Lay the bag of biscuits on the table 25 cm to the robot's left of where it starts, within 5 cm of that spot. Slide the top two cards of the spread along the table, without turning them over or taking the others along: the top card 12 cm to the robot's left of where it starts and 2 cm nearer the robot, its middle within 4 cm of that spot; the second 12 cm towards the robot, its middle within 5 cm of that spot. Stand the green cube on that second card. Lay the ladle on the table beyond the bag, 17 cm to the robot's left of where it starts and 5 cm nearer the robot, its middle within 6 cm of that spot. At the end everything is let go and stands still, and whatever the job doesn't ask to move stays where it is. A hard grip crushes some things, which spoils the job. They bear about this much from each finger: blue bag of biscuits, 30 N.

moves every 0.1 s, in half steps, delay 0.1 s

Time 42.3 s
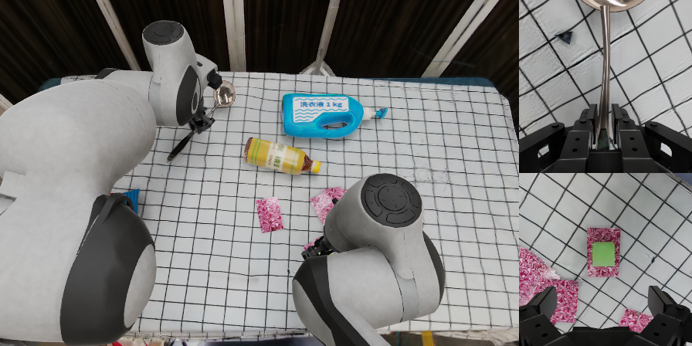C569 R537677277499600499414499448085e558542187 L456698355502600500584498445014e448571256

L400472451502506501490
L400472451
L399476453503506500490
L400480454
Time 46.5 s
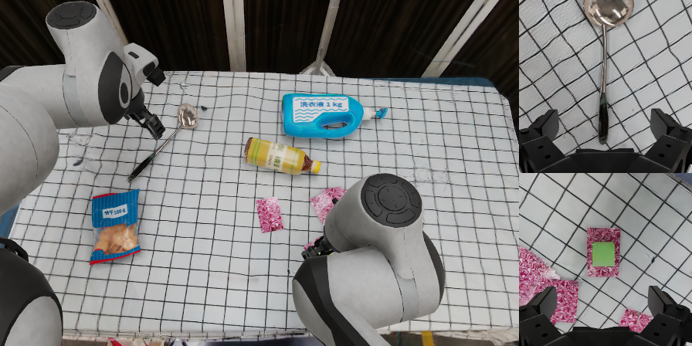C569 R537677277499600499414499448085e558542187 L431677344502600500581499442085e438556241

L501502506
L501502506
L501502506
L501502506
L501502506
L501502506
L501502506
L501502506
L499502504
L499502504
L499502504
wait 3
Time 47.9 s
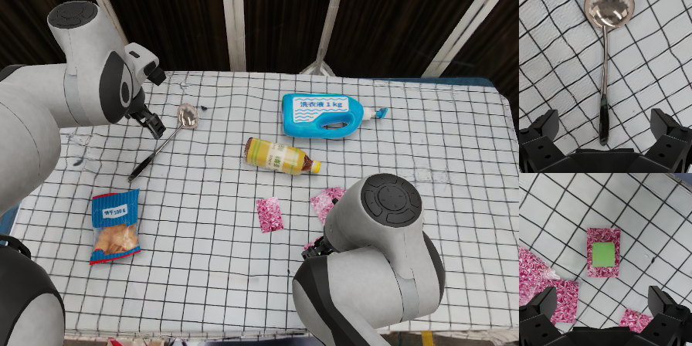C569 R537677277499600499414499448085e558542187 L431677345501600500581499442085e438556241

hold
hold
hold
hold
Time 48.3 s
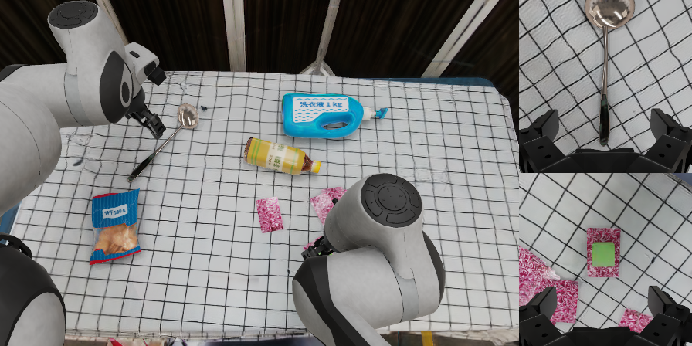C569 R537677277499600499414499448085e558542187 L431677345501600500581499442085e438556242

done
